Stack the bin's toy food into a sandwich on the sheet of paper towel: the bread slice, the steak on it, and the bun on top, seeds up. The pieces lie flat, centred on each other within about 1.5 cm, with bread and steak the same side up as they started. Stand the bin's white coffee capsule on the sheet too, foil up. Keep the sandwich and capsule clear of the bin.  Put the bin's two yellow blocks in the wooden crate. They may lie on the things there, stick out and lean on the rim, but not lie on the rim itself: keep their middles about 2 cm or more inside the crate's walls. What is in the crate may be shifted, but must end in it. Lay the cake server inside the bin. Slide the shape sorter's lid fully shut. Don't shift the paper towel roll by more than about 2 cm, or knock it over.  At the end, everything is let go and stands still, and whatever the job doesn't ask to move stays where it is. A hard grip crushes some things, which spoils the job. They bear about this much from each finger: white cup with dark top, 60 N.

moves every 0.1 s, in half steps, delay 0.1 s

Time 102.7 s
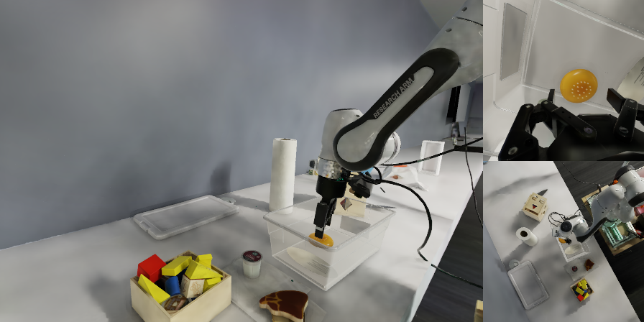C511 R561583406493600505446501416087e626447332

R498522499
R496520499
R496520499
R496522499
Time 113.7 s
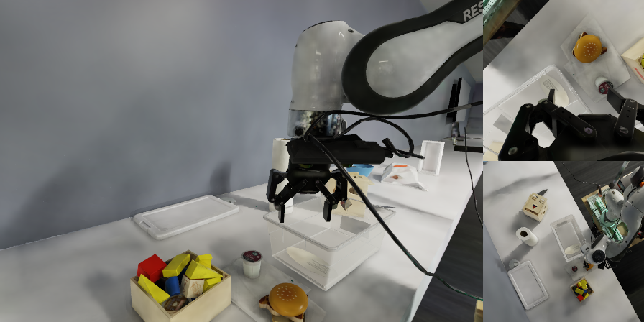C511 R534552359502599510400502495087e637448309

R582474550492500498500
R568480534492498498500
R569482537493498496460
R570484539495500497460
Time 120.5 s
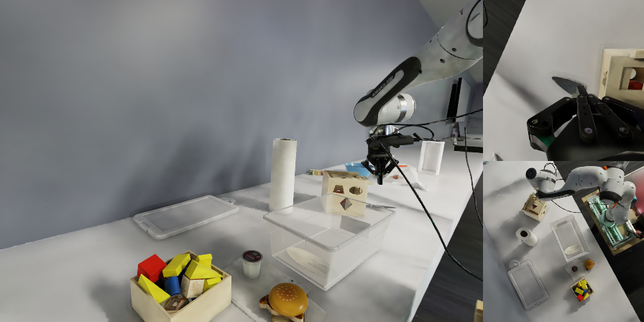C511 R637560466514599497403514521000e627454356

R497496497
R497496497
R497496497
R499498496
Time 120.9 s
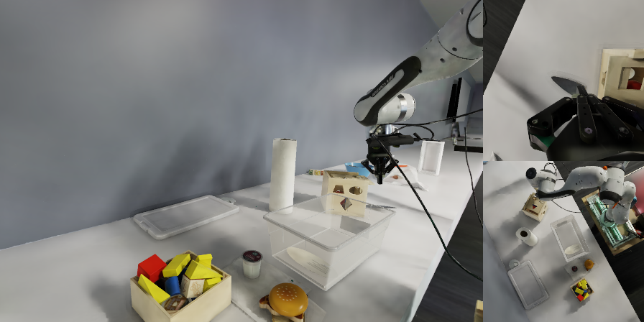C511 R636560466513599497403514521000e627454356

hold
hold
hold
hold
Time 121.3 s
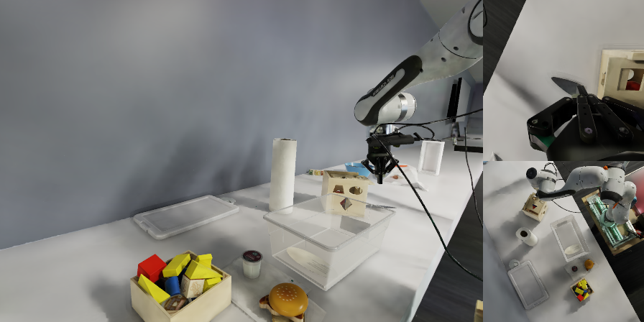C511 R636560466513599497403514521000e628453355

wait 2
R486500507
R472500511
R459502514
R456500517
R460500520
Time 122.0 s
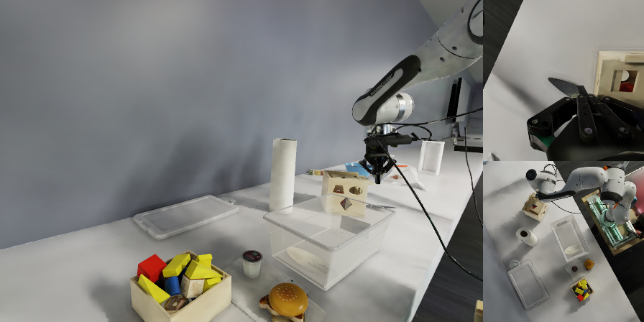C511 R633560466513599497403513520000e627453355

R472502520
R478502519
R480504520
R476506521
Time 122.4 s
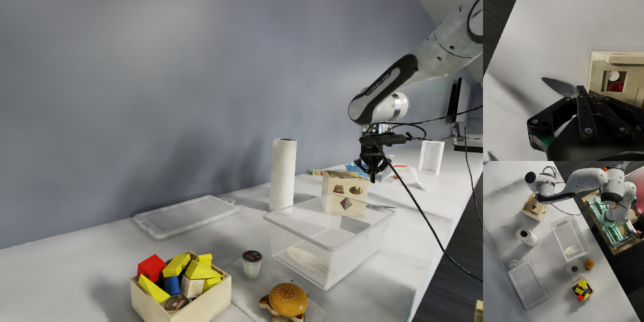C511 R629559466513599498403513520000e626453355

R474506520497504497500
R474506520497504497500
R475506518497504497500
R481506516496504499500
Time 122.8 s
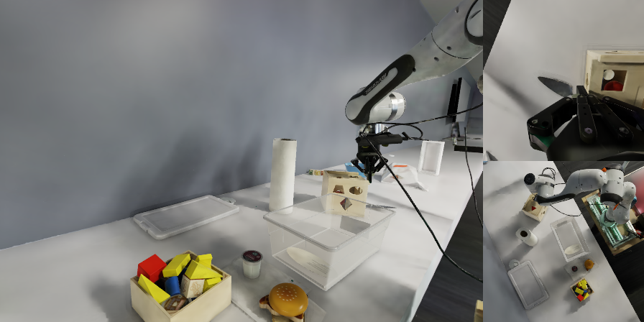C511 R626559467513599499403513520000e625454356

R488504513496504499500
R493504513496504499500
R495504511496504499500
R495504511496504499500
R495504511494504498500
R496504509494502498500
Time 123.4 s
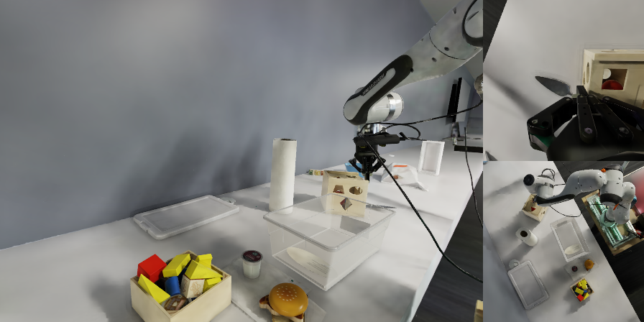C511 R625559468513599499403513521000e625454357

R498504508
R498504506
hold
hold
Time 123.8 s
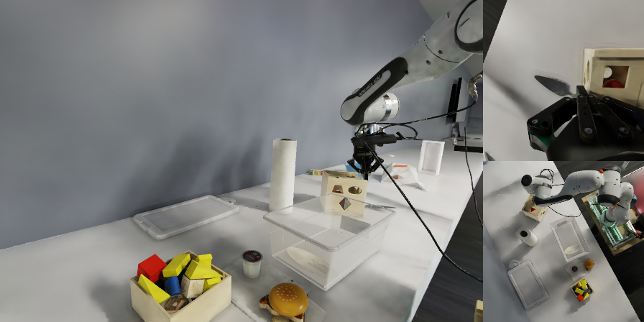C511 R624560470514599497403514522000e624455359

hold
R499496496
R499496496
R499496496
R499496496
R499496496
R499496496
R519496492506486502500
R539494492512472503500
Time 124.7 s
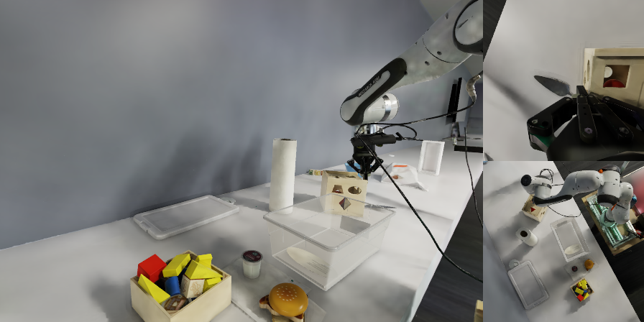C511 R624560470514599496403514521000e624455359

R551496495515458504500
R561498497519450505500
R559504503521446506500
R553508510523442506500
